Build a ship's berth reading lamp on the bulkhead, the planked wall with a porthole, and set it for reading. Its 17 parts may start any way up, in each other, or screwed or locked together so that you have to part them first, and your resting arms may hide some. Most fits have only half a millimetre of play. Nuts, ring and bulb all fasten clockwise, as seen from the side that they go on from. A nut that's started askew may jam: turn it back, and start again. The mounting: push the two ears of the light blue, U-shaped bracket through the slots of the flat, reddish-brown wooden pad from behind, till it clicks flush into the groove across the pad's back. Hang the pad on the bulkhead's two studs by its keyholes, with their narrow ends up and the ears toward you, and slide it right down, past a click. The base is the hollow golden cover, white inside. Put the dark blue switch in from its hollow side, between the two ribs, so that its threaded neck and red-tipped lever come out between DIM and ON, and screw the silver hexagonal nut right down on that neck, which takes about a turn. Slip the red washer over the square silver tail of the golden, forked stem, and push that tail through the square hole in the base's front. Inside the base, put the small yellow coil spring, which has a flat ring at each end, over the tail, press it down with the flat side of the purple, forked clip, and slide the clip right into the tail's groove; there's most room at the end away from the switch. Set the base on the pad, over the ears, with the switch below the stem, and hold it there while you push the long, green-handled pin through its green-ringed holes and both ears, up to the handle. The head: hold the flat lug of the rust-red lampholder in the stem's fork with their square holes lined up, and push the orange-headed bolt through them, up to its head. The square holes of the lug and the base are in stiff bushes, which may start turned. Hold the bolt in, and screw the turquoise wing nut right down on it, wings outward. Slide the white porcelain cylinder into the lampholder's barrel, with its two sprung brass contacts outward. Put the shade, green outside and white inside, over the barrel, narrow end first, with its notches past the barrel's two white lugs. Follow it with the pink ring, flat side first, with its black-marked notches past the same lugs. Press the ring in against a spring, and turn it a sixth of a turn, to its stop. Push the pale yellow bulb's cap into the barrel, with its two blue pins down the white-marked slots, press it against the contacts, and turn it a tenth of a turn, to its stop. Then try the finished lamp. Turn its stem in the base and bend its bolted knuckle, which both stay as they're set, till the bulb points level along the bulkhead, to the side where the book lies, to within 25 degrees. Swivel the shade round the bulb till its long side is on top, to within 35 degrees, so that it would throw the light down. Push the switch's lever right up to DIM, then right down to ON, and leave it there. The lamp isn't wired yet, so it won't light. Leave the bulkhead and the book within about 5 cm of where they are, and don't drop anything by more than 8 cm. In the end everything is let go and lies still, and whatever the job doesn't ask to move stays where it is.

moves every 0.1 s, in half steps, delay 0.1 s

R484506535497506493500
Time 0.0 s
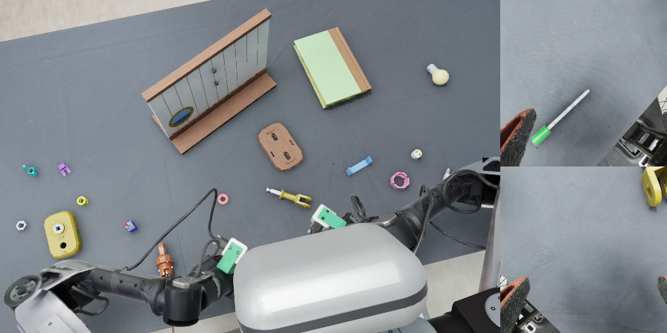C574 R544737271462592507559519579089 L494732254538589524582479447089

R469512571494512488500
R453508598499512487500
R453506600499512487500
R451506598499512487500
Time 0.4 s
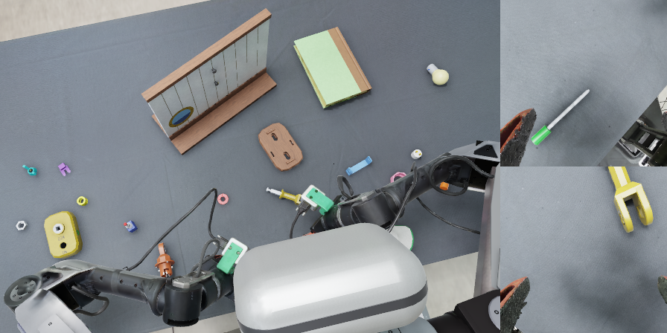C574 R540740283471596506567516573089 L494732254538589524582479447089

R452506596497512487500
R452506592497512487500
R452506592497514487500
R452508592497514487500
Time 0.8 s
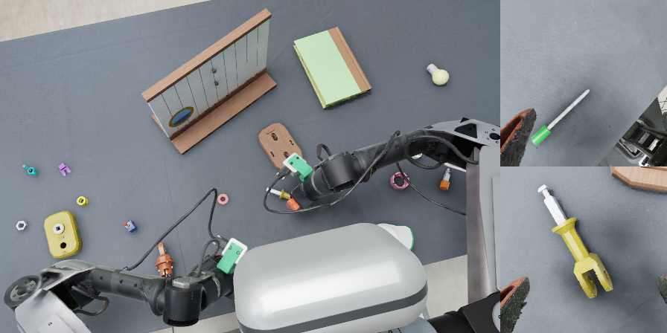C574 R532743304484599505576510564089 L494732254538589524582479447089

R452508592497512485500
R451508589495512485500
R447506587495512487500
R447506587497514487500
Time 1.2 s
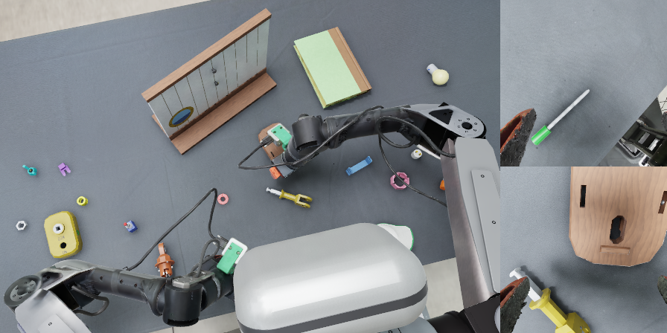C574 R525746322495600502583503556089 L494732254538589524582479447089

R448508585497514487500
R463502547497506493500
R477496511
R489496493
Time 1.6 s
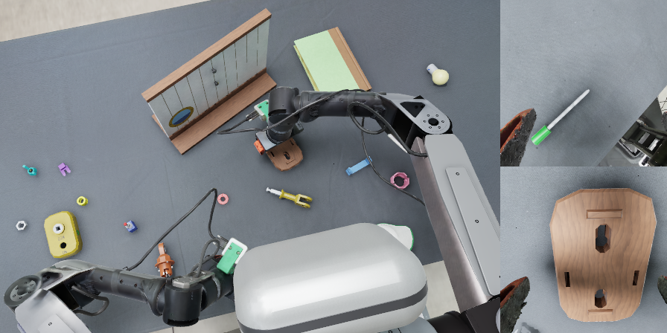C574 R518747333501600501586499552089 L494732254538589524582479447089

hold
hold
hold
R515510499
R525518499
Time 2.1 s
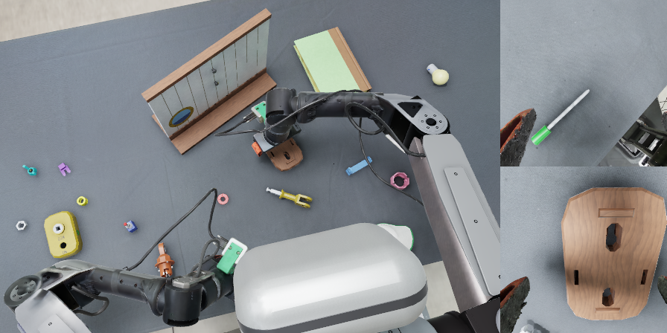C574 R518747332501600500585499552089 L494732254538589524582479447089

R525516499
R523522499
R516524500
R515524499
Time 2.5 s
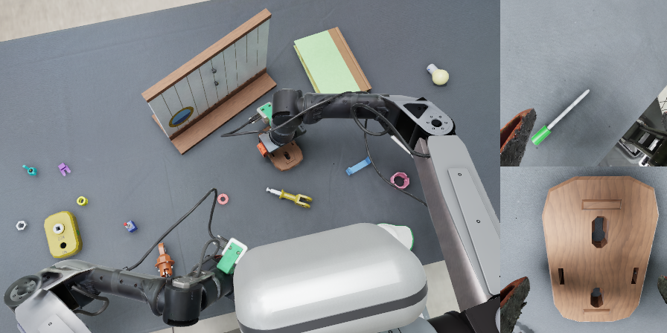C574 R521750333501600500585499552089 L494732254538589524582479447089

R511518498
R504516499
R500518498
R498520498498500502500
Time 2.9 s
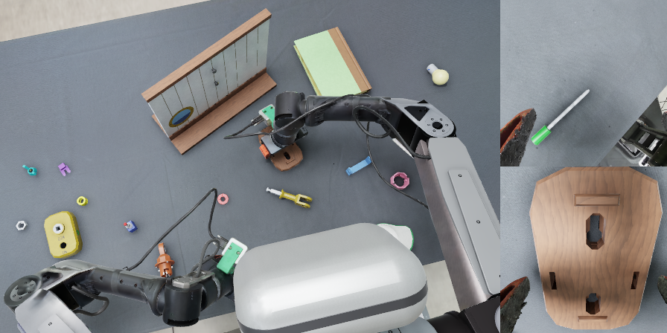C574 R523753333501600500585499552089 L494732254538589524582479447089

R497520495
R499520496
R499514496
R497508495
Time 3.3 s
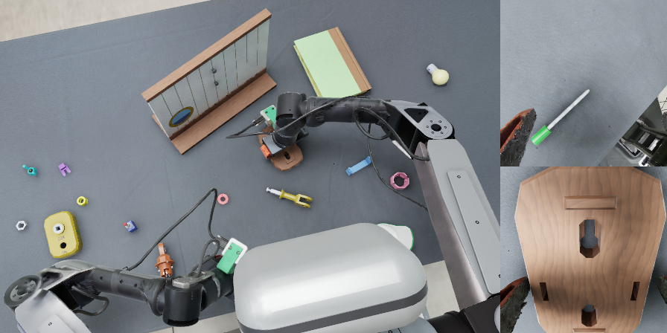C574 R523755333500600499586500552089 L494732254538589524582479447089

R497506497
R498504498
R498504500
R498504498
R498504498
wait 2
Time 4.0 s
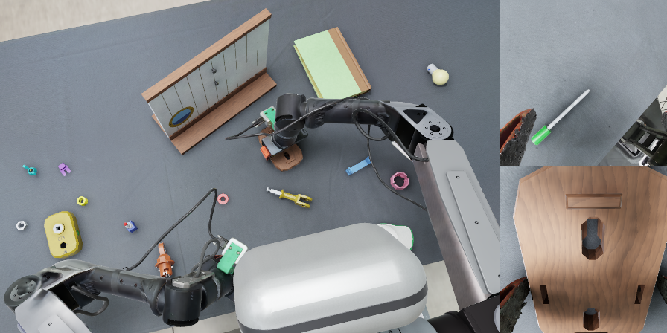C574 R523756332500600499586500552089 L494732254538589524582479447089

hold
hold
R500500500500500500473
R500500500500500500473
R500500500500500500481
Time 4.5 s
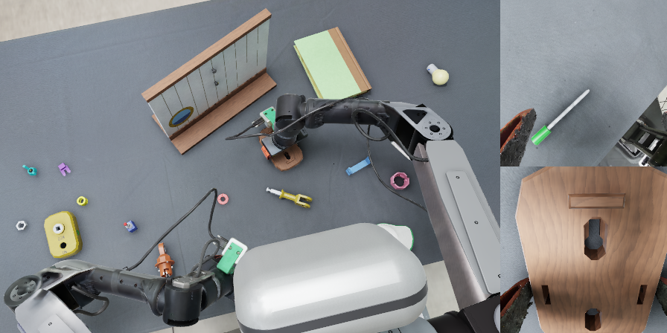C574 R523756332500600499586500552082 L494732254538589524582479447089

R500500500500500500481
R500500500500500500481
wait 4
R510456500
R518412502
R543394508502500500490
R573400523506504499490
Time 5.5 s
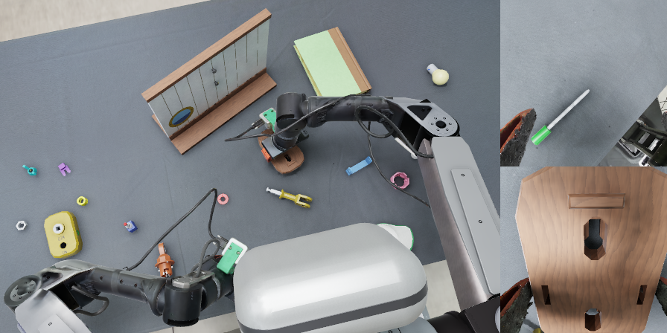C574 R524745330499600498584502554082 L494732254538589524582479447089

R599422516504506499490
R608434512
R615446510
R617452508
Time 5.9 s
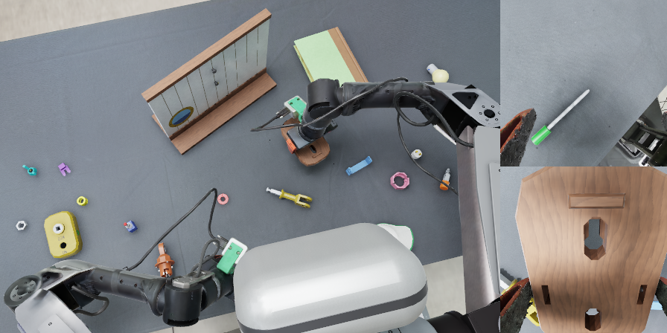C574 R542733330500600499585501552082 L494732254538589524582479447089

R619466507500506498490
R620476505500506500490
R622492503500506500490
R625506500500508498490
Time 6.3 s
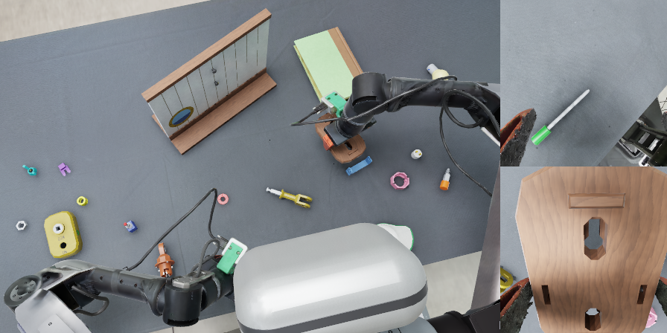C574 R563729330500600499585501552082 L494732254538589524582479447089

R621522499500508498490
R618534494500506500490
R610550494498508500490
R608562496498508498490
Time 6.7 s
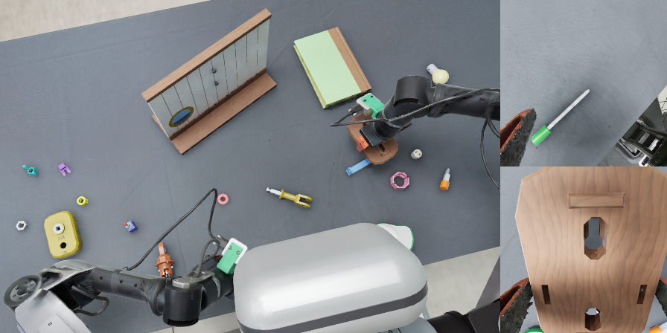C574 R581734330499600499586501551082 L494732254538589524582479447089

R569542495498506498490
R530516495498506498490
R508498500
R500496502
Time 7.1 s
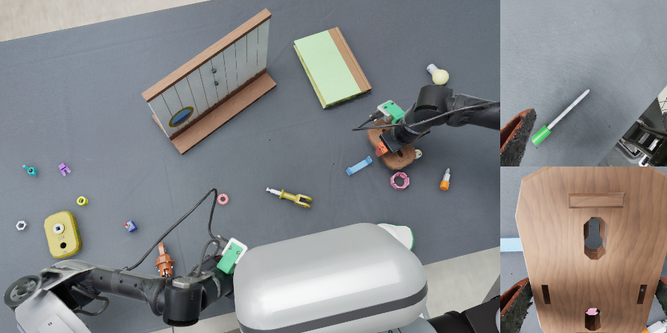C574 R592741329501600498588500548082 L494732254538589524582479447089

hold
R502496502
R500496502
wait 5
R474506488
R449510474498498502490
R451510472498494502490
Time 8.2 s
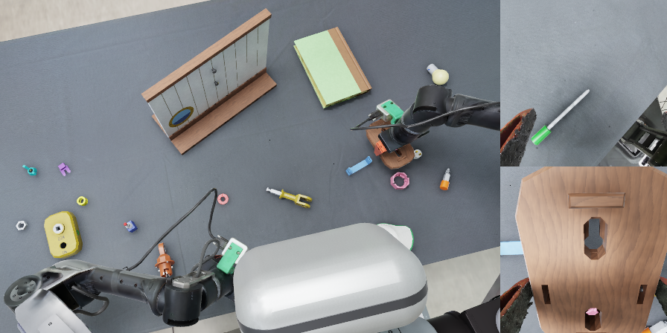C574 R588741328500600499588500547082 L494732254538589524582479447089

R453512473
R459514474
R461514475
R470510481
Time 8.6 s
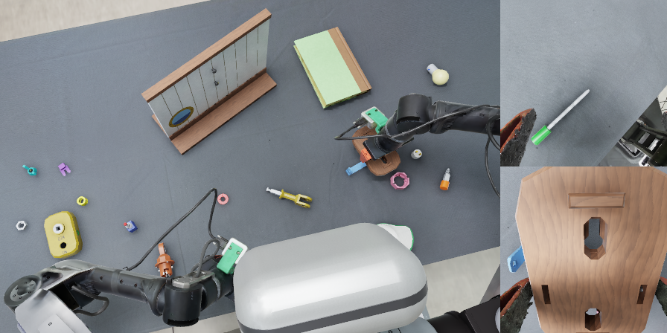C574 R580742324500600499588500548082 L494732254538589524582479447089

R477510484498498502490
R480512487
R481514485
R481512485
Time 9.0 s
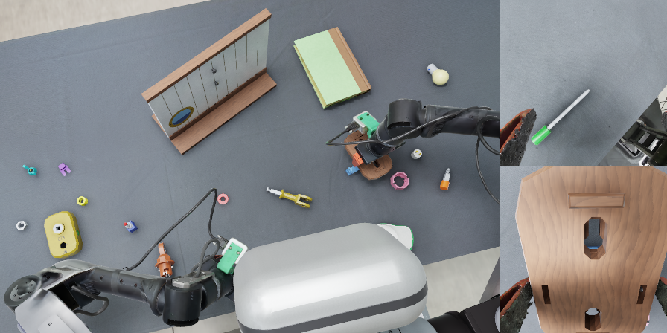C574 R577743323499600499588501548082 L494732254538589524582479447089

R483510486
R486510489
R486510489
R488510489
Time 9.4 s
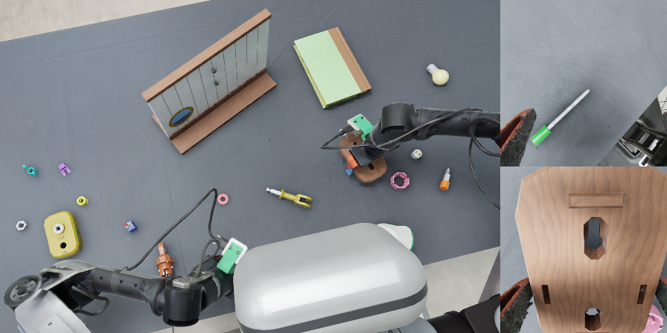C574 R574744321499600499588501548082 L494732254538589524582479447089

R492508490
R497506493
R499506494
R501504494
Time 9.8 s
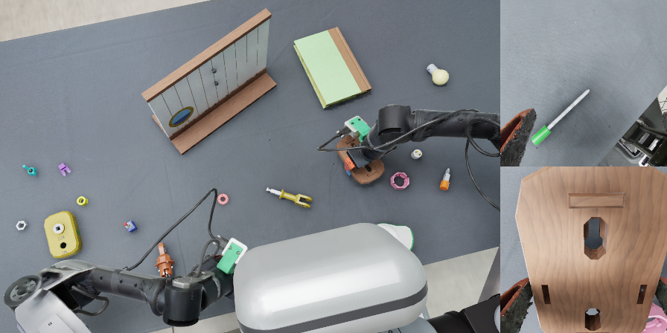C574 R573745321499600499587501549082 L494732254538589524582479447089

R501504494
R501504496
R501504496
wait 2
R500506502
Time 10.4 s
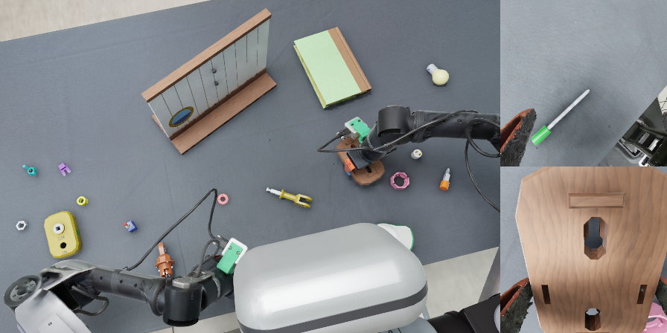C574 R573745320499600498587501549082 L494732254538589524582479447089

R500510502498500502490
R498512502
R500512500
R498514500
R498514500
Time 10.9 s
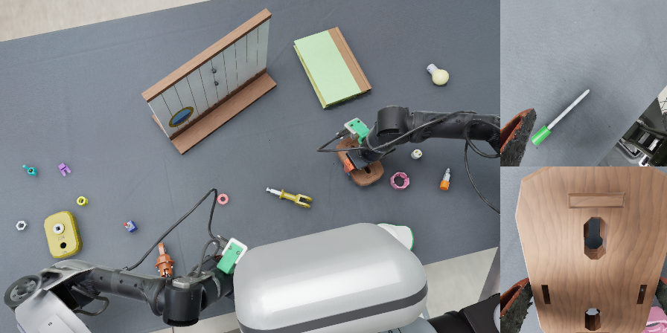C574 R573748320499600497588502548082 L494732254538589524582479447089

R500514500
R498514500
R500514500
R498512502
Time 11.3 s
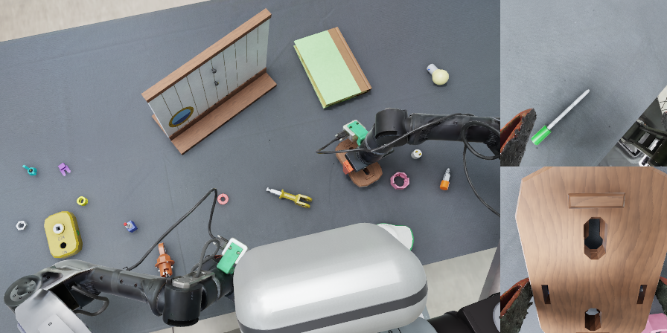C574 R573750320499600497588502548082 L494732254538589524582479447089

R500514500
R500516500
R500514500
R500514500
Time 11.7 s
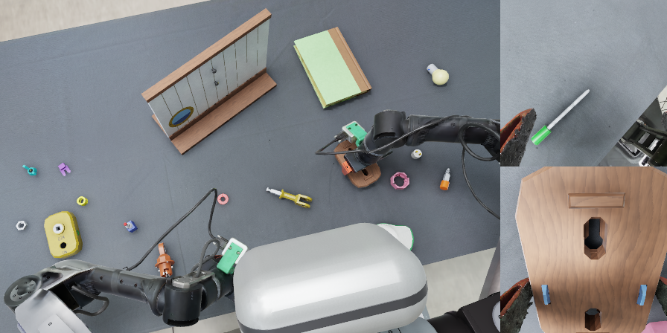C574 R573752320499600497588502548082 L494732254538589524582479447089

R500516500
R500516500
R500514500
R502514500
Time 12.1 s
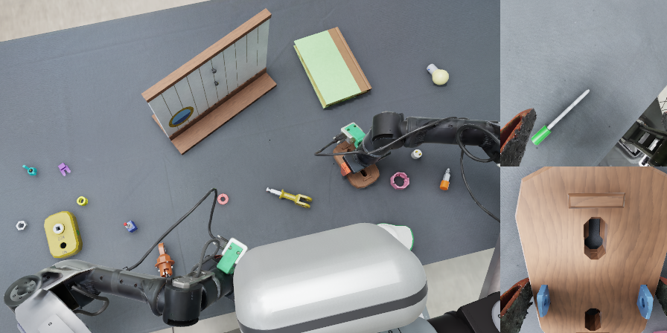C574 R572754320499600497588502548082 L494732254538589524582479447089

R502510500
R502506500
hold
hold
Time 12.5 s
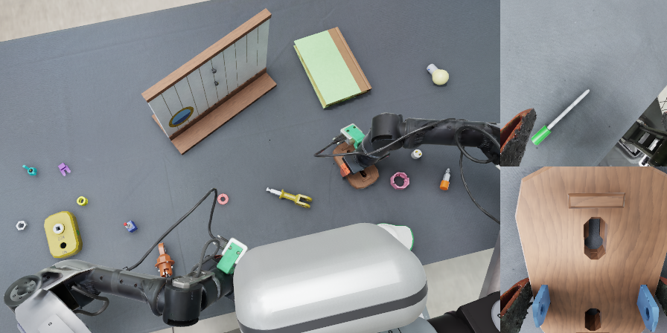C574 R573756320499600497587502548082 L494732254538589524582479447089

hold
R500504502
R502508502
R500510502
R500514500
R500512500
R500512498
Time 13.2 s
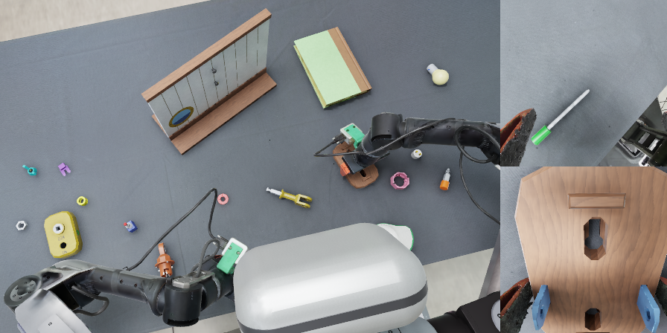C574 R573756320499600497587502549082 L494732254538589524582479447089

R500500500
hold
hold
hold
R500504500
R500508500
R500512500
R500514500
R500518500
R500520500
R500520500
R500520500
R500520500
R500520500
R500520500
R500520500
R500500500
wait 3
R502466500
R504428501
R501436504
R505466513
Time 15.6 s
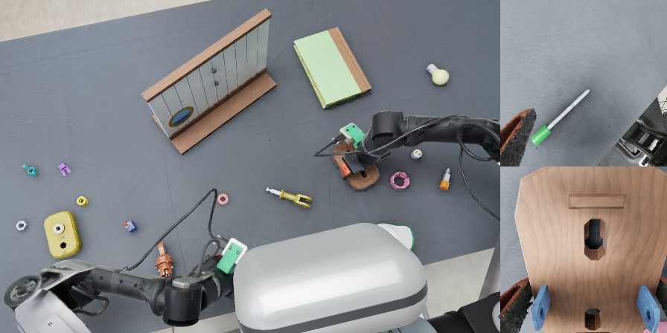C574 R572749320498600497587503550082 L494732254538589524582479447089

R505488505
R504492501
R502494500
R502494500
R500494502
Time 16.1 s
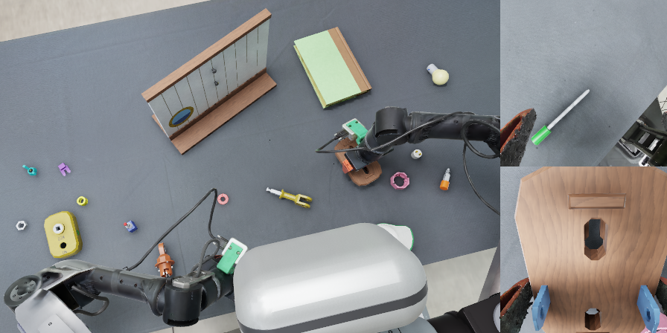C574 R572748320499600497587503549082 L494732254538589524582479447089

R500496502
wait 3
R498512500
R498522500
R497528497
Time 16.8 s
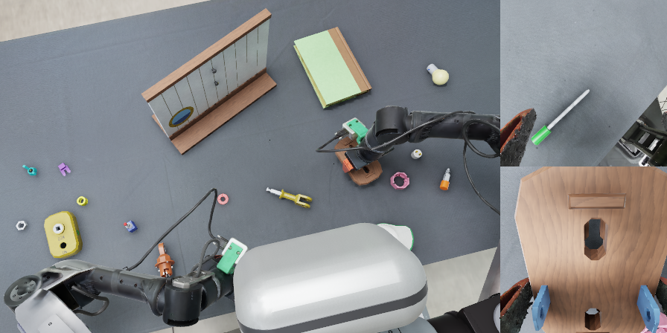C574 R573748321499600497587502549082 L494732254538589524582479447089

R498524498
R497522497500498500490
R496520499
R497522497
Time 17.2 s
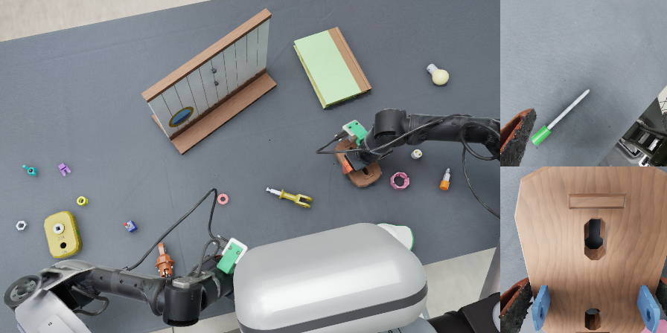C574 R573752321499600497588502548082 L494732254538589524582479447089

R497522497502500498490
R498522498
R497514495
R498510498
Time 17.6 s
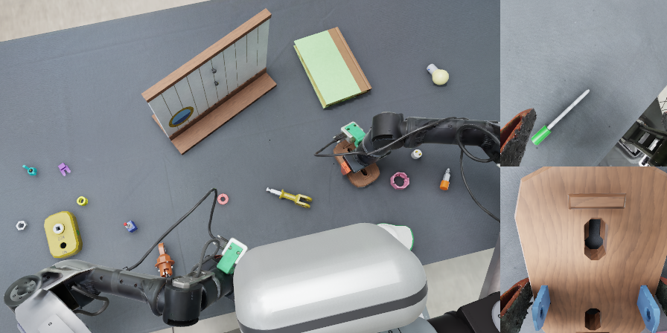C574 R573754320500600498587501549082 L494732254538589524582479447089

R498506500
R498506500
R496506499
R498506500
R498504500
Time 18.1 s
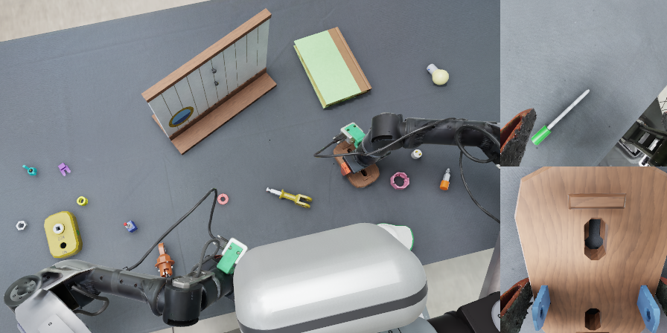C574 R573755320500600499587501549082 L494732254538589524582479447089

hold
hold
R500504500
hold
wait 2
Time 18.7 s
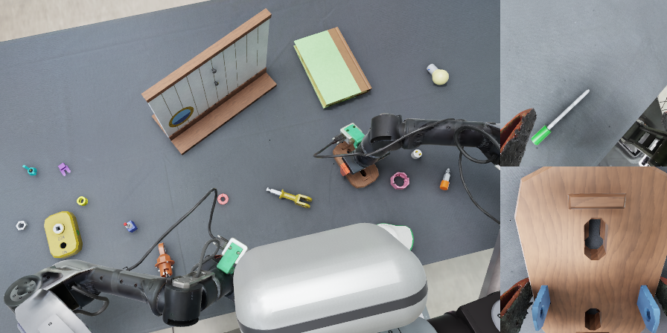C574 R573755320500600498587501549082 L494732254538589524582479447089

R500512500
R500516500
R500514498
R500520498
R500524498
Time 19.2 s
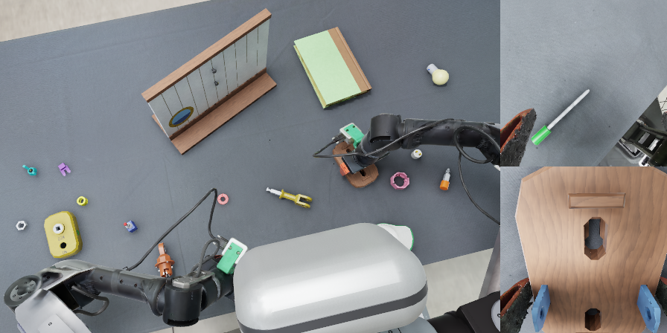C574 R573756321500600498587501548082 L494732254538589524582479447089

R500526498
R500528498
R501530496
R500530498
R500532498
R500532498
R501532496
R500532498
R500532498
R501534496
R501534496
R500500500
hold
R500502500
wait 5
R495458505504500501490
R491416510507500504490
R461404534522498513490
R442414558532500520490
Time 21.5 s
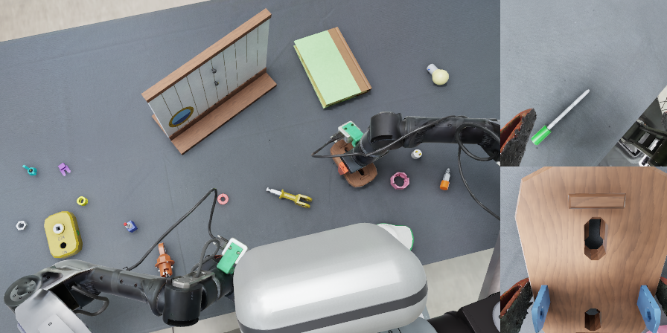C574 R568746322496600504587502549082 L494732254538589524582479447089

R423432558541496526490
R413438556547494529490
R415444550545492529490
R415450548543492528490
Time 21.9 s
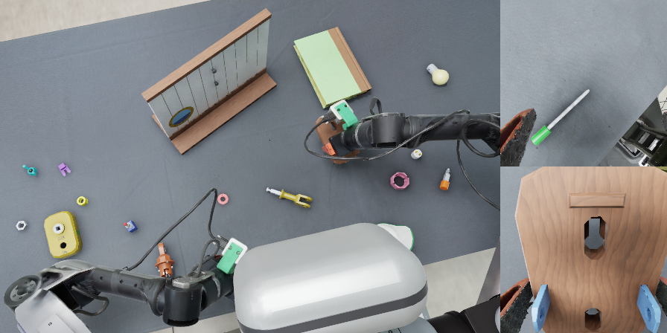C574 R553735335476591535586503551082 L494732254538589524582479447089

R414454552543494528490
R414462552541496528490
R411470549541496528490
R409476549543494528490
